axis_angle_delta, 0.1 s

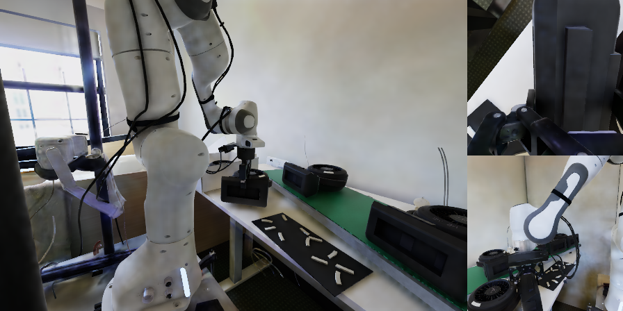R 354 215 99, -2 -1 -100, 69 72 -2, 78. Camera -75 -438 381, 48 85 -20, 87 -49 1

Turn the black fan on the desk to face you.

position: 0.2 -0.1 -0.5; rotation: 0.30 -0.84 -0.45 2.4; gripper: 6.4
